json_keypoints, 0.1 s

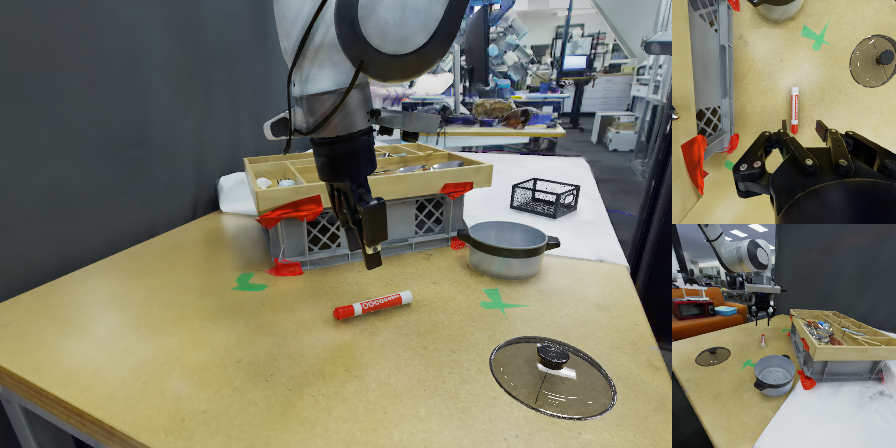R 608 185 93, -9 -15 -98, -86 51 0, 55. Camera 322 575 315, 61 -71 -35, -77 -64 -4
{"arm": {"points": [618.7, 202.7, 211.1, 640.3, 165.7, 92.8, 575.5, 203.9, 92.9]}}

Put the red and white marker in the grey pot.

{"arm": {"points": [616.8, 199.3, 183.2, 638.9, 162.3, 64.9, 573.3, 200.5, 65.1]}}
